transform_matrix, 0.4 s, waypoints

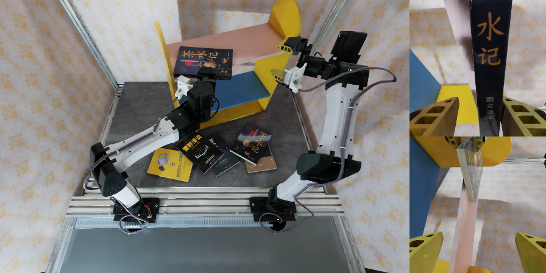R 390 -241 467, 52 84 -18, 11 14 98, 82. L 391 -11 404, 99 -10 -3, 3 -4 100, 43. Camera -112 1 854, 48 0 -87, -1 -100 0
right matrix: -0.847 0.110 0.519 0.390 0.531 0.141 0.836 -0.241 0.019 0.984 -0.178 0.467; gripper: 0.082
left matrix: 0.102 0.028 0.994 0.391 0.994 -0.037 -0.101 -0.011 0.034 0.999 -0.031 0.404; gripper: 0.043

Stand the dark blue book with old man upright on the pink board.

right matrix: -0.847 0.112 0.520 0.390 0.531 0.148 0.834 -0.242 0.016 0.983 -0.185 0.468
left matrix: 0.106 0.007 0.994 0.394 0.994 -0.006 -0.106 -0.012 0.005 1.000 -0.008 0.413; gripper: 0.042
